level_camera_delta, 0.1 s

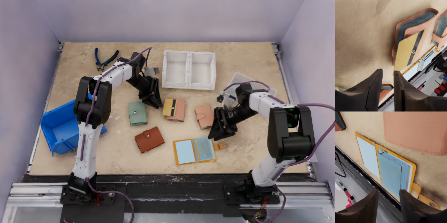R 184 901 379, -68 72 -10, 72 69 8, 30. L -39 922 537, 65 74 -13, 74 -66 -6, 16. Camera 959, 0 88 48, 100 0 0

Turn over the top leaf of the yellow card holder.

R500500500500500500501 L500480505505500501499
